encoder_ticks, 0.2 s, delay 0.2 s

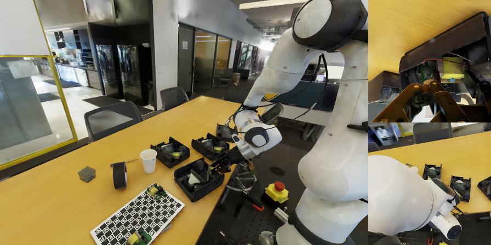R joints -31 10 2 -157 105 140 -163, 390 -97 69, 59 39 -71, -55 83 0, 35. Camera 117 462 603, 59 -68 -42, -74 -67 4
1692,2157,2072,263,3239,3638,191,35

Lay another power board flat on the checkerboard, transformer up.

1694,2056,2074,220,3175,3649,286,0
